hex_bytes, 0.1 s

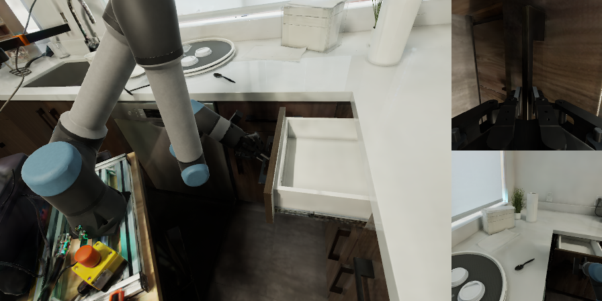R 40 534 532, 75 62 -22, 60 -78 -17, 13. Camera 420, -11 67 73, 99 16 0

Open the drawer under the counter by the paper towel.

7FF7D17C4800800800FEF
